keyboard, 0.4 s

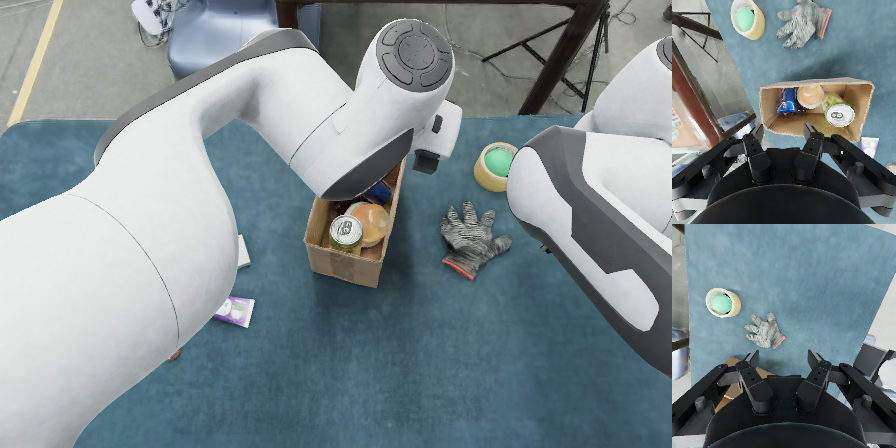R 300 623 268, 0 100 -1, 23 -1 -97, 76. L 56 617 386, -4 95 31, -28 29 -92, 64. Camera 871, 0 92 39, 100 0 0

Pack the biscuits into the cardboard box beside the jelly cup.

-
